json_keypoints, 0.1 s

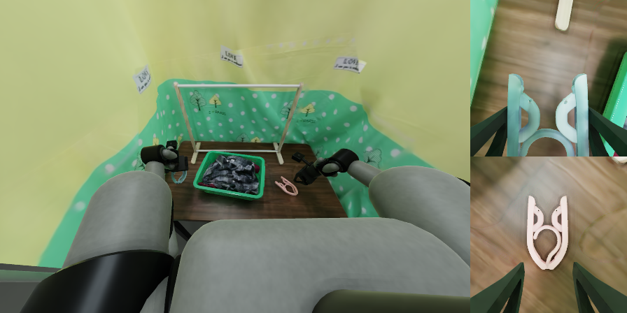R 442 -267 119, 28 24 -93, 63 -78 -1, 46. L 491 336 160, 50 8 -87, 16 -99 0, 69. Base. Camera 63 58 676, 69 -1 -72, -1 -100 0
{"right": {"points": [408.2, -296.3, 230.5, 421.4, -241.4, 119.6, 463.1, -293.0, 118.8]}, "left": {"points": [431.2, 326.9, 263.9, 497.7, 292.2, 160.1, 483.6, 380.5, 160.1]}, "base": [0.0, 0.0, 0.000]}

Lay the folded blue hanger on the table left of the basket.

{"right": {"points": [408.2, -296.2, 230.7, 421.8, -241.8, 119.7, 462.8, -292.6, 119.1]}, "left": {"points": [446.5, 336.7, 246.9, 510.3, 312.2, 139.4, 488.5, 394.6, 141.5]}, "base": [0.0, 0.0, 0.001]}
